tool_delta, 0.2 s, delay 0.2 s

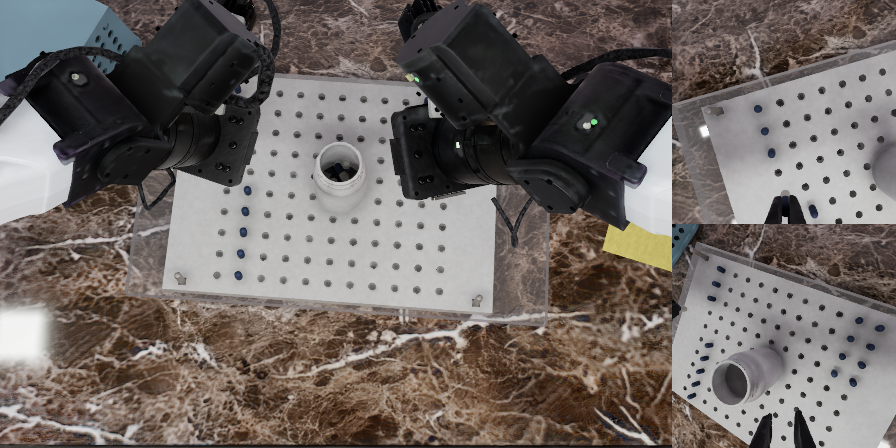R 53 737 274, -39 87 30, 91 30 29, 13. L -106 778 307, 20 91 36, 93 -7 -35, 5. Camera 875, -1 96 27, 100 1 0

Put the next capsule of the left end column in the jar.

R489550535476501504499 L527566447466502492496
